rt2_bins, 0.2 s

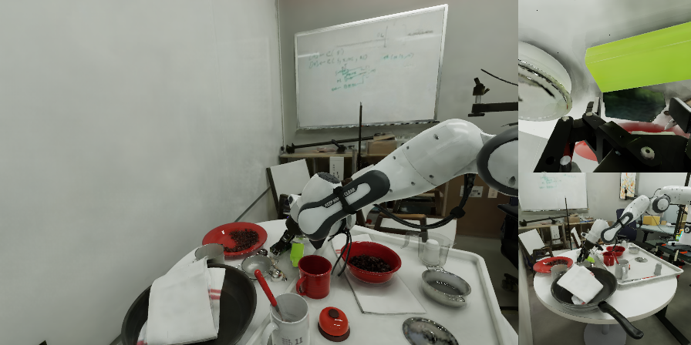R 853 -188 11, 53 -1 -85, -3 100 -3, 79. Camera 456 480 497, 56 -79 -24, -83 -56 -7

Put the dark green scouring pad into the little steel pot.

0 128 128 128 128 128 127 138
